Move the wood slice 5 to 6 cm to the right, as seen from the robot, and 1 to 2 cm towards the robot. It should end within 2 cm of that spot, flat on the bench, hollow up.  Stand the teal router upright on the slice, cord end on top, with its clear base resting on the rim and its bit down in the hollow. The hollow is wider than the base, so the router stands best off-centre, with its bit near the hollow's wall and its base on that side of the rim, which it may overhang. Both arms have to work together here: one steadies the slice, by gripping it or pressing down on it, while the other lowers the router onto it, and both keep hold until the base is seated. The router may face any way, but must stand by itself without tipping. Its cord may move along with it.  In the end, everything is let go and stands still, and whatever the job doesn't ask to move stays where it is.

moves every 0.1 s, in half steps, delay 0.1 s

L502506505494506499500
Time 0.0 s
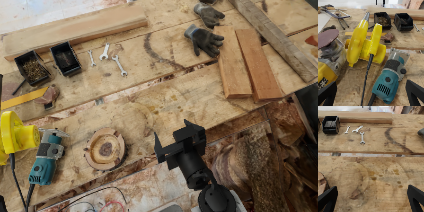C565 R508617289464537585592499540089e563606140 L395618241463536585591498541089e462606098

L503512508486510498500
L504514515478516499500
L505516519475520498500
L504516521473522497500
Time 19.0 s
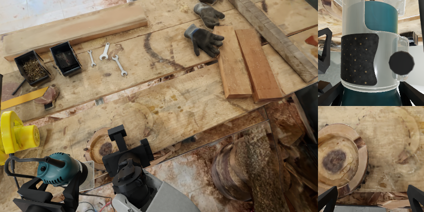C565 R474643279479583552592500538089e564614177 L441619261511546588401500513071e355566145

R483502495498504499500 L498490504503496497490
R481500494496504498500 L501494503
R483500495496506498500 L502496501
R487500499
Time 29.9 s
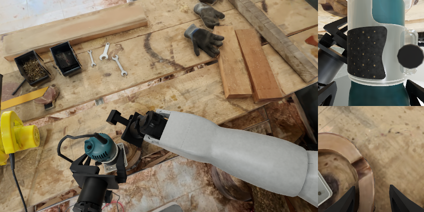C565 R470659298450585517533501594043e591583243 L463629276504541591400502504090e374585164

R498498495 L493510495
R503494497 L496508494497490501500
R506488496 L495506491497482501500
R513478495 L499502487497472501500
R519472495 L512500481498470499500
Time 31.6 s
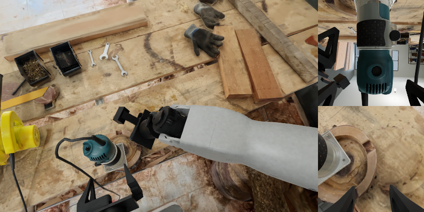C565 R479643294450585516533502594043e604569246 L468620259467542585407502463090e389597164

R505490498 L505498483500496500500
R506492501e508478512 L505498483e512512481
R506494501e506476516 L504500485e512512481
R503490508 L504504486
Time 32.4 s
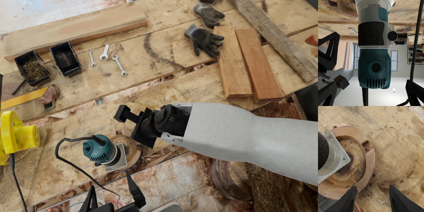C565 R480641293450585516533502594043e606566248 L470620256466542584408502462090e391598161

hold
hold
hold
hold
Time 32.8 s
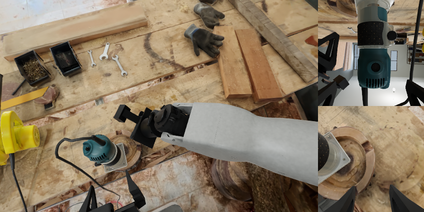C565 R480641293450585516533501594043e606566248 L469620255466542584408502462090e391598161

hold
hold
hold
hold
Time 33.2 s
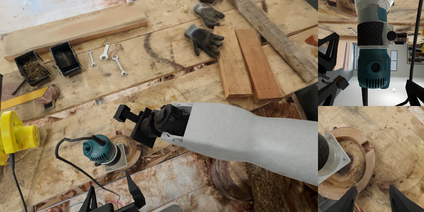C565 R480641293450585516533501594043e606566248 L469620255466542584408502462090e391598161

hold
hold
hold
hold
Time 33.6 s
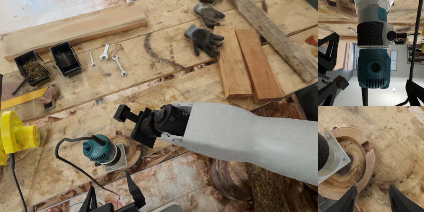C565 R480641293450585516533501594043e606566248 L469620255466542584408502462090e391598161

done
